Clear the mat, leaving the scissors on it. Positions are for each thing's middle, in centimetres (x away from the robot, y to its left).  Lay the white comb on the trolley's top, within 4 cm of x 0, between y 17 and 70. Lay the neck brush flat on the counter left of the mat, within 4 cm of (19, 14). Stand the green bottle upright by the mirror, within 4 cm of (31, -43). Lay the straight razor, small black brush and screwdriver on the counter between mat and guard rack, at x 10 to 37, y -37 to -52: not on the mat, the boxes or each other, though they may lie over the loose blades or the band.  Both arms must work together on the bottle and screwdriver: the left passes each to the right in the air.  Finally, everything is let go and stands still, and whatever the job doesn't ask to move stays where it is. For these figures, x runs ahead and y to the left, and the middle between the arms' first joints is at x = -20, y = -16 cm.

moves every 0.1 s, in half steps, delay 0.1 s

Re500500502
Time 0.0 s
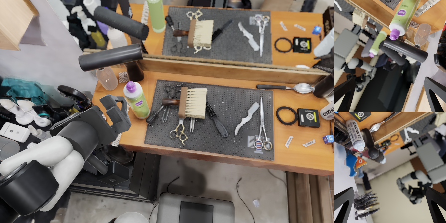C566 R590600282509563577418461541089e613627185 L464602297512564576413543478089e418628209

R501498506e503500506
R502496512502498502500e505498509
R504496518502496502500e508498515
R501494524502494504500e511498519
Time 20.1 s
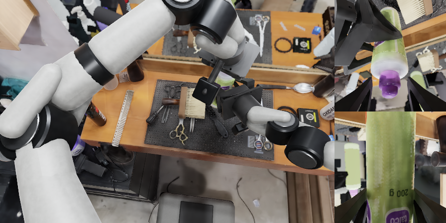C566 R529632329466538586407500463051e609574238 L530614328518594529416500555047e450574277

R498496502
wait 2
L500490500
L500478500
L482468502498498502500
L465466507496496502500
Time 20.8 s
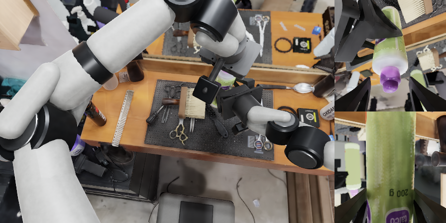C566 R529632329466538586407500463051e609574238 L530611328519594528416500555049e450572276

R510500501500502500490 L441486510497492506500
R520502501500504500490 L421502512495490507500
R525502503500506500490 L417510511493490507500
R539506503500508500490 L421516512493488505500
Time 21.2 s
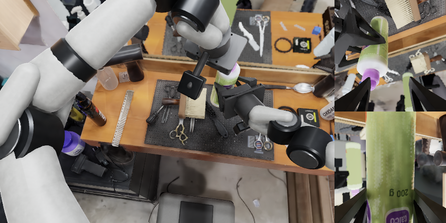C566 R531632330467538587406500465051e610574237 L520609328516595525415501553049e448569272

R553510503500510500490 L423522510495488507500
R563512504498514498490 L422526508493490505500
R540510501498508498490 L446520505495492505500
R538510501498508500490 L452530504494490503496
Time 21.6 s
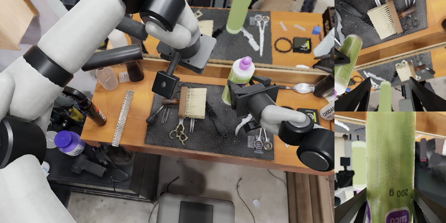C566 R541633331474537589404501471051e611573233 L506612329511597523412499547049e442569269

R553512503498512500490 L448540505492488503500
R567512505498516500490 L436552506490484503500
R547510502498510500490 L454536506494488503500
R545510502498510502490 L456538506494488503500
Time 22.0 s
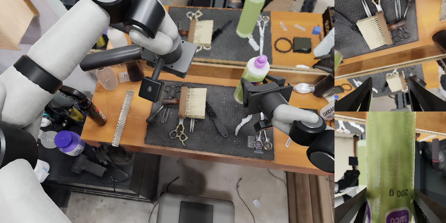C566 R549633332480537591402501478051e612573230 L498618330509598519409500542046e438571267

R553512501496512502490 L454546506494486503500
R567514503496514501490 L442558505492484503500
R546512500498510500490 L456542504494488501500
R542512501498510502490 L458540505496488501500
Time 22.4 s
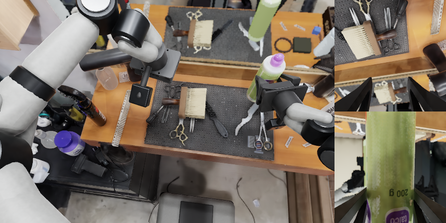C566 R561634334488537592401501487051e613573227 L488628330505599514406500534046e434575265

R551514502498512502490 L454544506496486502500
R563514504498514500490 L440554508492482503500
R547512502496510501490 L458540505494488503500
R536512501496508502490 L459540507496490501500
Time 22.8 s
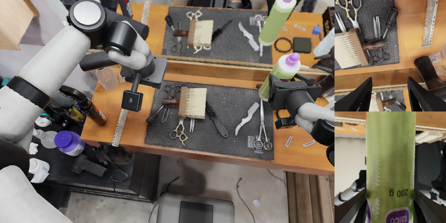C566 R569635335494537593400501493051e614573225 L481635331503599512404500528046e431578264

R541514505498508502490 L453546512498490500500
R553514507500512500490 L441558510494488503500
R541512503498508500490 L458546503494492503500
R533514502498508502490 L461542509
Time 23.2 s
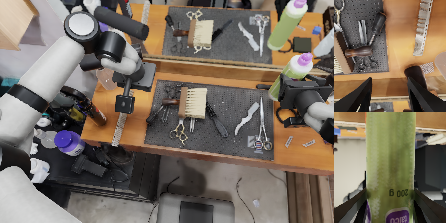C566 R579638336501537593400501500051e615574224 L472645332502600509402500521046e429583264

R539514505498508502490 L456548516
R549518508498510502490 L447562513498496500500
R535514504498508502490 L458552503496496501500e494522501
R531514504500508502490 L460548505e498522502
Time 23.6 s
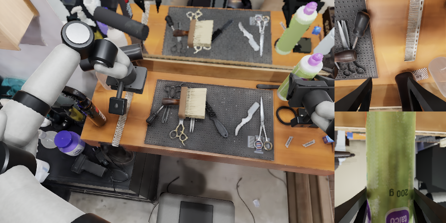C566 R587641337506538592400501506051e615575224 L465654335502600509402500520046e427590265

R539518505500508500490 L455548514
R547520506498510500490 L452554516498498502500
R527514503498506502490 L467550498494498503500
R512516502 L484544498494500501500
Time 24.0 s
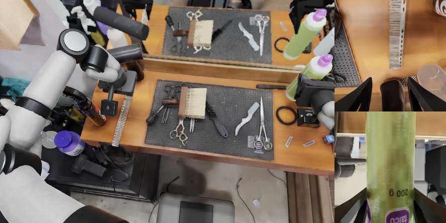C566 R594644338511538592401501512051e616576225 L456662337500600509402499519046e426595265

R513518504500502502490 L485536506496500499500
R518522502 L483536506494498499500
R508520501498504500490 L484536498494498501500e509512509
R502520500 L492528497494500501500e509504507
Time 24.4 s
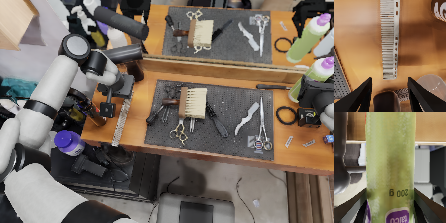C566 R598647339513538592401500514051e616578226 L453669338501600506402500519046e427601267

R498520500 L492520501
R502522498 L493510507
R502522498 L494510503498500500500
R500516498 L494514497e507492505
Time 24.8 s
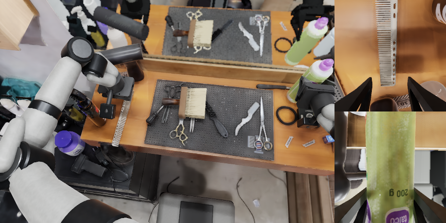C566 R598650339514538592401500515051e616580227 L452672339500600505402499519046e428602268

R500514498 L498510498e506484503
R500516498e506514501 L496500502
R501516496 L493490511
R503516494 L495496507
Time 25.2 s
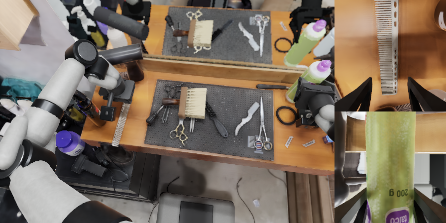C566 R598652340514537592401500514051e616581228 L453674337501600502402500520046e429601269

R503512494 L497500504
R500506498498500500534 L496500502
R500506498498500500534 L496500502e504486501
R498504496500500500530 Le504486501
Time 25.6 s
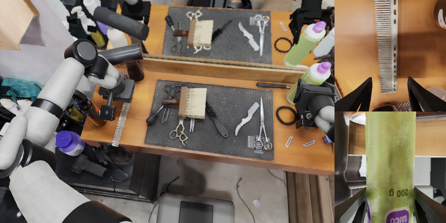C566 R599653340514537592401501515064e617582228 L452674338501600503402500519046e429601269

R497506494498500500510 L498496502
R499510494
R501508496
R500506498
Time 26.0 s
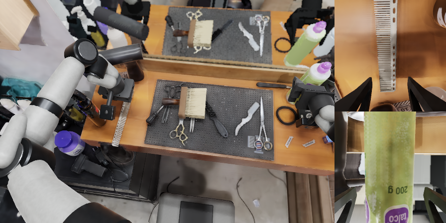C566 R599652340514536592401501515084e617582228 L452674338501600503402500519046e429599269

R500504498
hold
hold
hold
hold
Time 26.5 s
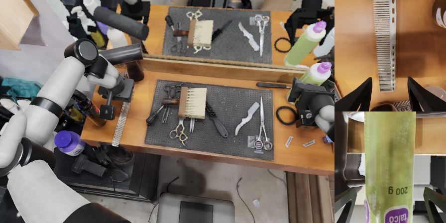C566 R599652340514537592401501515084e617582228 L452674338500600503402500519046e430599269

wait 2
L502506502
L504510503
L507512505
L513512504
